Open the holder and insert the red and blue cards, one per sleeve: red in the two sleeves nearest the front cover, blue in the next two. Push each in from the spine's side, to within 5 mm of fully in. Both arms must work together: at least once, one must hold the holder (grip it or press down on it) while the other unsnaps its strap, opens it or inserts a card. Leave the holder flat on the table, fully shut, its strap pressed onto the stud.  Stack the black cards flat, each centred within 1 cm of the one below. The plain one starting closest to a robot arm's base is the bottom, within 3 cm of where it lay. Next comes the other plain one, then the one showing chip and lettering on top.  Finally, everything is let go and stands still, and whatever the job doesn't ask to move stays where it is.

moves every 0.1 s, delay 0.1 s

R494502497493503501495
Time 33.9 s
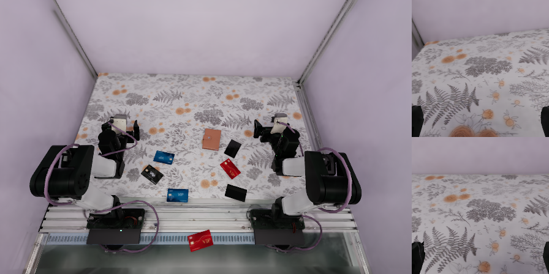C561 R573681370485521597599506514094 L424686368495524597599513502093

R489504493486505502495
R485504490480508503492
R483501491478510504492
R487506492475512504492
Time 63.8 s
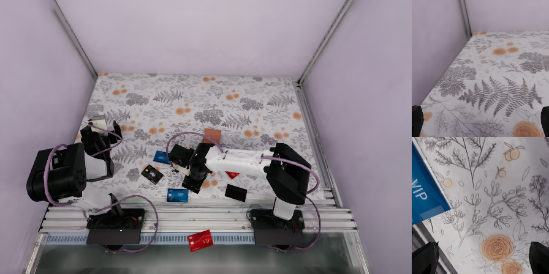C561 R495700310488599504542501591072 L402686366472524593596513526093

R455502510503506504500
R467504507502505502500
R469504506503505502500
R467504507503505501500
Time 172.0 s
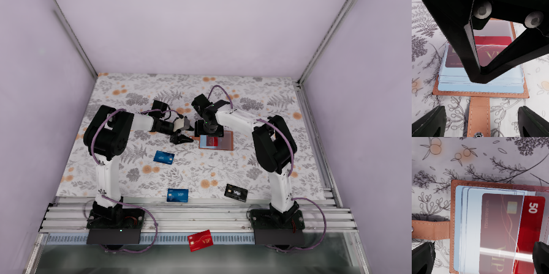C561 R510701365493597525600506501077 L492705360589546496496498400058

R509497502503503494500 L500502499
R508497502503502494500 L500503499
R505498501502501496500 L500503499
R503498500502500497500 L500502499
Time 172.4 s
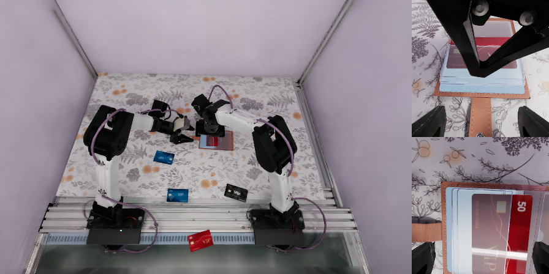C561 R512701366498597526600502499077 L492705360589546496496498400058

L500503499
L499502499
L499502500
L499502500
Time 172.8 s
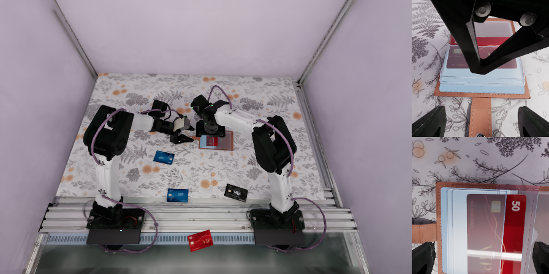C561 R513701365501596527600500499077 L492705360589546496496498400058

L500502499
L500502499
R500505500500501500500 L500502499
R501509500500502500500 L499502500
R502512500500503500500 L499502500
R502515499500504499500 L499502500
R503516499499503499500 L500502500
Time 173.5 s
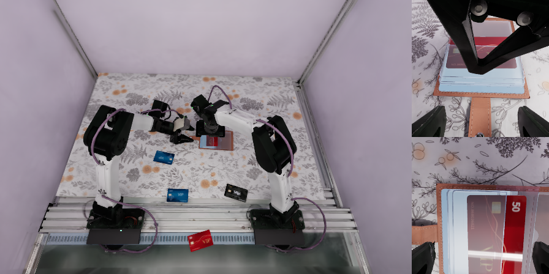C561 R512701366500596528600500497077 L492705360589546495496498400058

R503516498499502498500
R503515497
R504516497
R503517497
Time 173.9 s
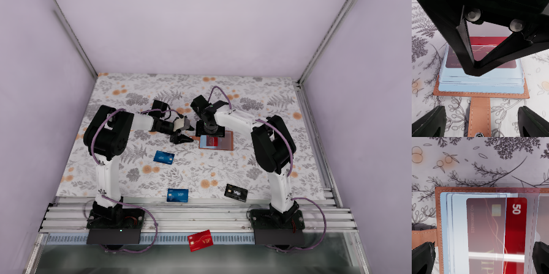C561 R512702366501596528600500496077 L492705360589546495496498400058

R503518497
R503519497
R503519497
R503519497
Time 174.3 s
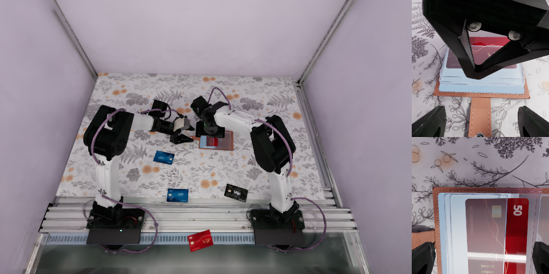C561 R513703366501596528600500496077 L492705360589546495496498400058

R503517497
R503515497
R503513497
R503513497
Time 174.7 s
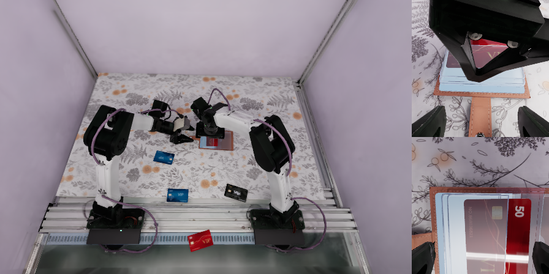C561 R513704366501596528600500496077 L492705360589546496496498400058

R503513497
R503512497
R502508498
R500502499
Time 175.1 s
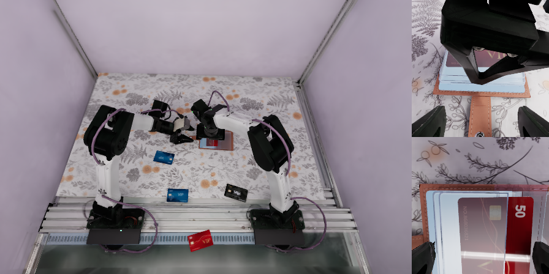C561 R513707365503596527600499495077 L492705360589546495496498400058

hold
hold
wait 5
R500499500500500500495
R500499500500500500495
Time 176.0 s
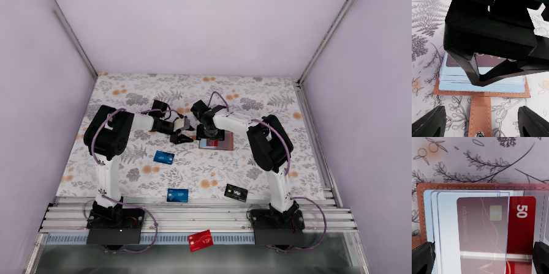C561 R513708365503596527600499495077 L492705360588546495496498400058

R500498500500500500492
R500499500500500500492
R500499500500500500492
R500499500500500500492
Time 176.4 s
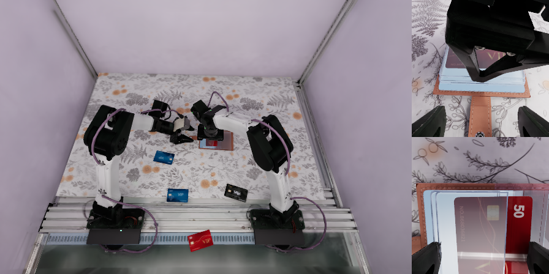C561 R513708365503596527600498495066 L492705360588546495496498400058

R500499500500500500492
R501499500500500500492
R501499501500500500492
R501499501500500500492
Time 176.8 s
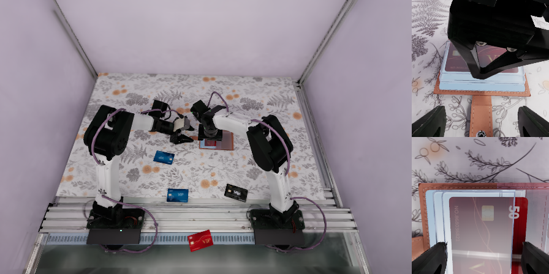C561 R513708365503596527600499495057 L492705360588546495496498400058

R501499501500500500492
R501499500500500500495
R501499500500500500495
R499498500500500505506
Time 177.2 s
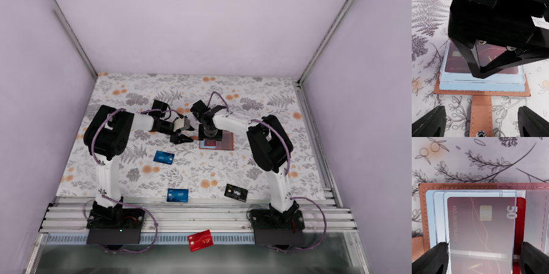C561 R513708365503596527600499495056 L492705360588546495496498400058

R497497501500500509500
R495497500500500514500
R492496499500500517500
R494493500500500520500
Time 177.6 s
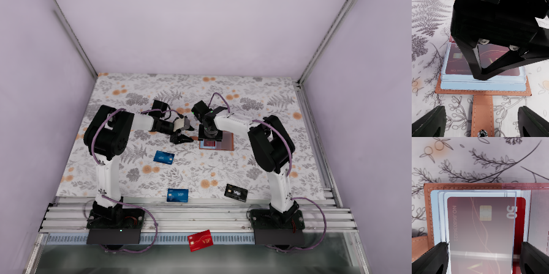C561 R512708365498596528600504495056 L492705360588546495496498400058

R495491501500500522500
R496490502501499524500
R496489503501499526500
R495489503502498528500
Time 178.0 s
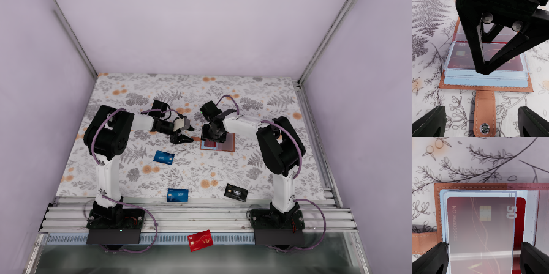C561 R514708364483595527598520493056 L492705360588546495496498400058

R493488504503498529500
R493487504503497531500
R493487504503497531500
R493488504503497524500
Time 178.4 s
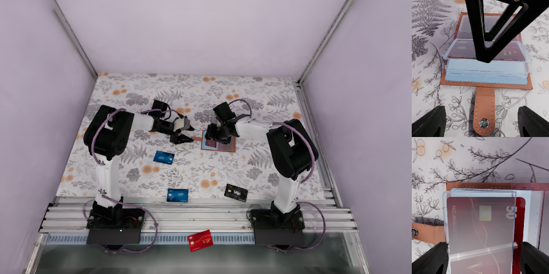C561 R516707364461588529590543492056 L492705360588546495496498400058

R492490504503497517500
R491492504502497510500
R492493504502498508500
R492493504502498507500
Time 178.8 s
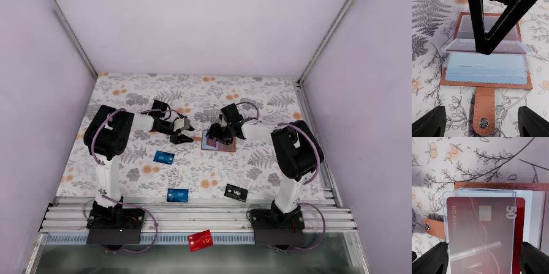C561 R516706364452583529585552493056 L492705360588546495496498400058

R492493504502498507500
R494494504502498506500
R496496502501499504500
R498498501
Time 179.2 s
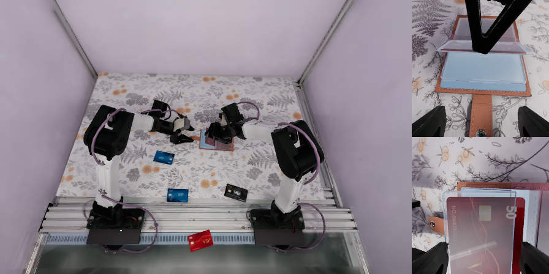C561 R515705365447580530582557494056 L492705360588546495496498400058

hold
hold
hold
hold
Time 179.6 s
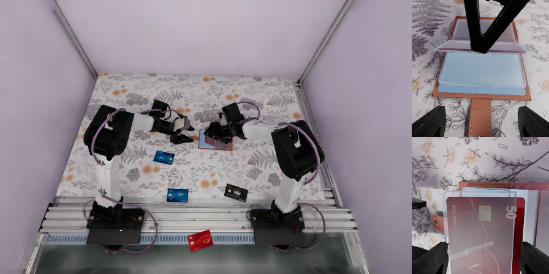C561 R514704365446578530581558495056 L492705360589546495496498400058

hold
L509502500
L518504500500502500500
L525506501500503500500
L530507501500504500500
L522504502
L515502503
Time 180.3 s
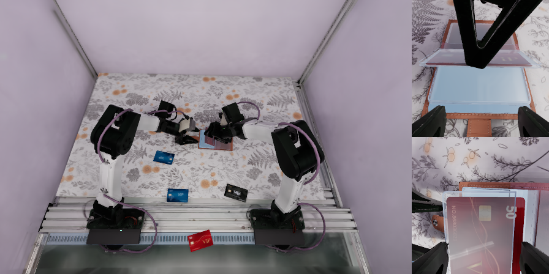C561 R514704365446578530581558495056 L499707360588546491492497400058

L510501504
L511502504
L513503503
L515502501
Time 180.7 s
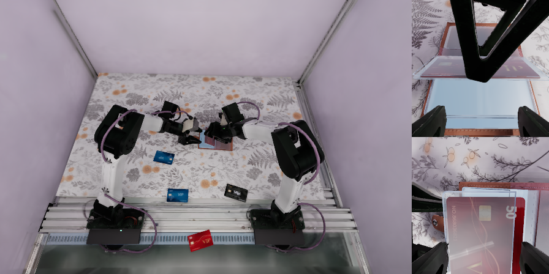C561 R514704365446578530581558495056 L502708360588546491492497400058

L514500502
L513499503
L512499504
L512499504
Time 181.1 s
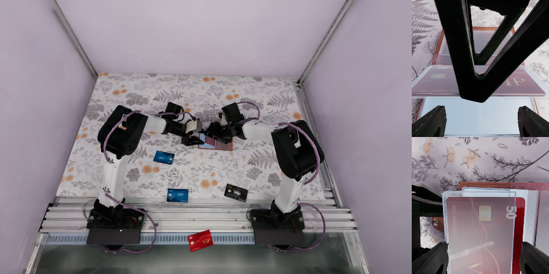C561 R514704365446579530581558495056 L505708359588546491491497400058

L512499503
L510499503
L507499503
L505499503
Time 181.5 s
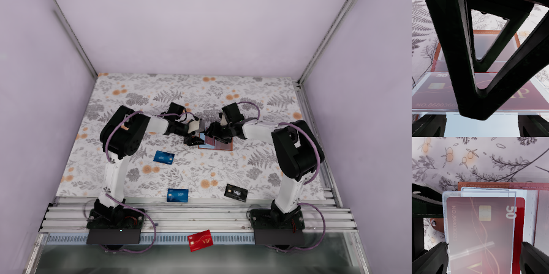C561 R514705365446579530582558495056 L507709359588547491492496400058

L505498503
L505498503
L505498503
L505498503
L504498503
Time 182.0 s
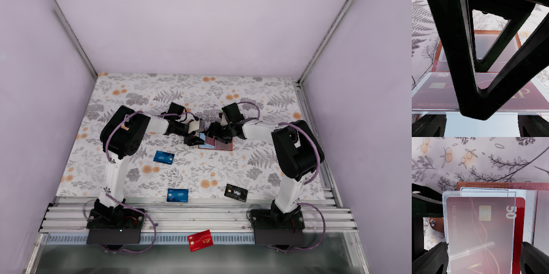C561 R514705365446579530582557494056 L508709359588547491492496400058

L504498502
L503498502
L502498501
L502498500
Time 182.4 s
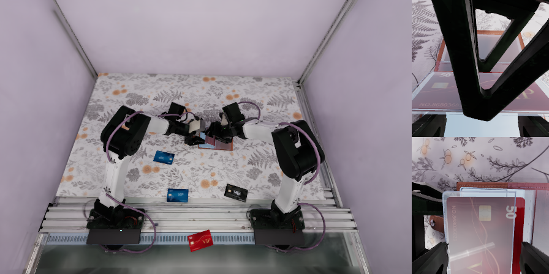C561 R515705365446579530582558494056 L508709360588547492493497400058

L501498499
L501498499
L501498499
L501498499
L501498499
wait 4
R499500500500500500517
R499500500500500500517
R499500500500500500513
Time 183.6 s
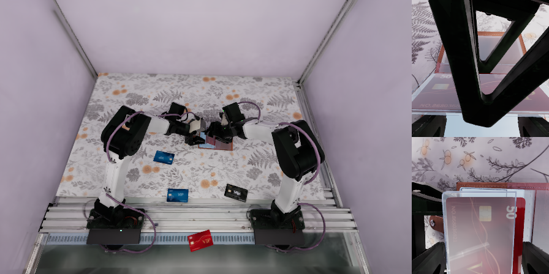C561 R515705365446579530582558494065 L509708360588547492492498400058

L494503500
L492504501
L492504501
R504493497 L492503500
R509486495 L493503500
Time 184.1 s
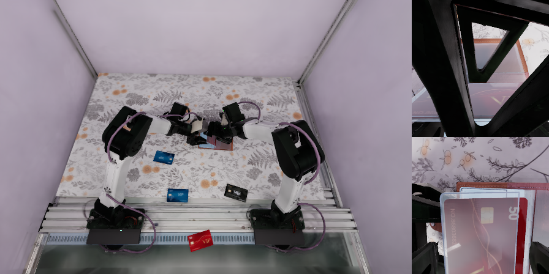C561 R515705365446579530582558494072 L511708360588546492491500400058

R513480492 L495503498
R517473491 L498503496
R521476485504496494521 L499503495
R526484481506493487521 L500502496
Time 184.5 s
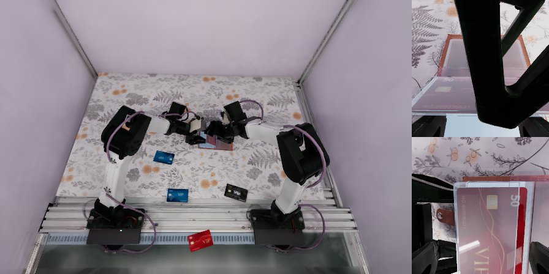C561 R516700364446579531582558495076 L509708361588546493493498400058

R530492476507490480513 L505499496
R532496475508489476500 L510495497500500502500
R533498475509488474500 L515492497500500503500
R531498473509487473500 L518489499501500504500
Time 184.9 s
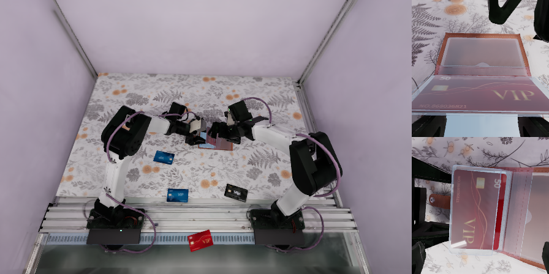C561 R523695359455583533589546504092 L509708360588547492492497400058

R531498473509487472500 L523484501502500505500
R533497474510487472500 L526481505504499506500
R534497475510488472500 L528481507504498509500
R535497475510488472500 L529482507504497512500
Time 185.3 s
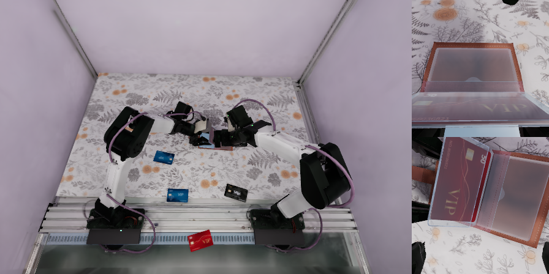C561 R528692351470588536595524519092 L515707358586550488489495401058

R523496469507485477495 L529485506504497514500
R511495462504481483495 L527491505504496515500
R504497465501483488492 L519497504502496513500
R500498462500481491492 L514504504501495512500
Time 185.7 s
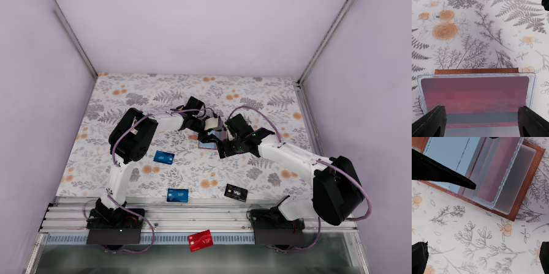C561 R531690342479590539593506535087 L524702358581558489488498401058

R498499460499480492492 L512508505501495511500
R499501464499482493492 L510510506501496510500
R498500463499482494492 L494507506501497504500
R497500463499482494495 L476503506500497498500
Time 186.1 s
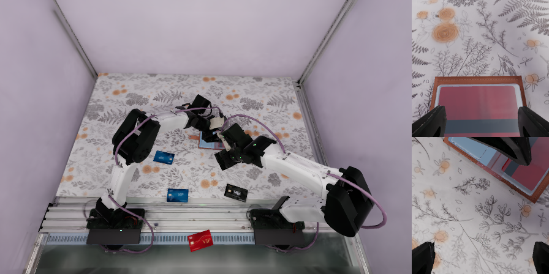C561 R527688332476590536585502552076 L527701358577563490490497401058

R497502463498483494500 L467500506501497495500
R495502461498481494500 L459490509502498490500
R496503461498481494500 L463471515507499484500
R497504463498482494500 L469464514509500483500
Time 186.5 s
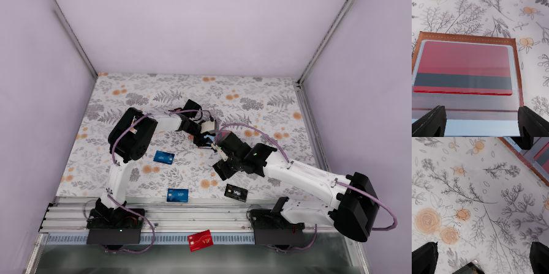C561 R523687321472591531574500567073 L515708357577563488494488401058

R496504460498481494500 L474472511509501486500
R495504457498480494500 L479480508509503488500
R497505463498483494500 L486485505509503491500
R497506462498482494500 L484489504508503492500
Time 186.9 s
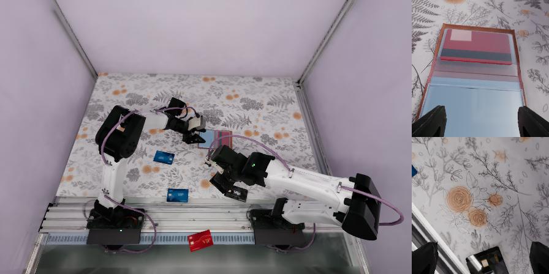C561 R518686309468592524559499581073 L505705359583555490495490401058

R497506462498481494500 L481490506508502492500
R498506466498483495500 L484489506508502493500
R496506464498482495500 L481491507508502493500
R495507463498481495500 L480493506508502493500
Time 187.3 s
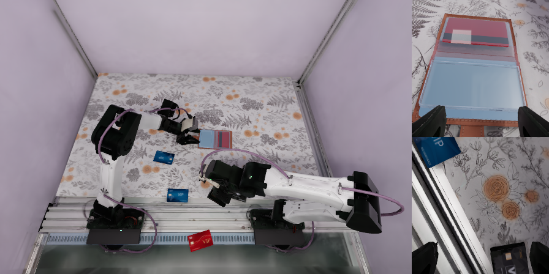C561 R515687298467593517543499590073 L498707359586551490494491401058

R496507466499483495500 L483493505507502494500
R494508464499482494500 L489493503506502496500
R493508463499481494500 L497492502505502497500
R493506468499483495500 L502493499504503498500
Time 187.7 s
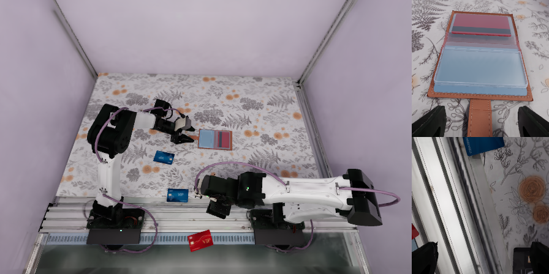C561 R512689287467594510526499597073 L493707361588548492494494400058

R490504466499482497500 L502494499503502498500
R486501465498481498500 L502494500503502499500
R486500468499483499500 L502494500
R483501466498482499500 L502495500
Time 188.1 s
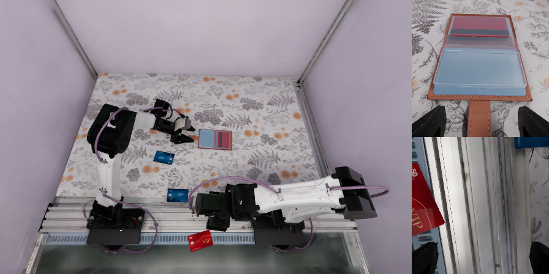C561 R510691276471596504508498600073 L493706361588547492493496400058

R483501468498482500500 L502495501
R482501468498482500500 L502495501
R485499477498487501500 L502495501
R487499480499489501500 L501495501
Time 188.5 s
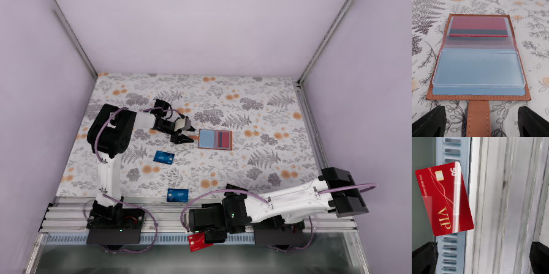C561 R506694267474597498491499600073 L493706360588547491492497400058

R488498482499490502500 L501495502
R488499481499490501500 L501496502
R488499483498491501500 L501497502
R489498486498492501500 L500498502
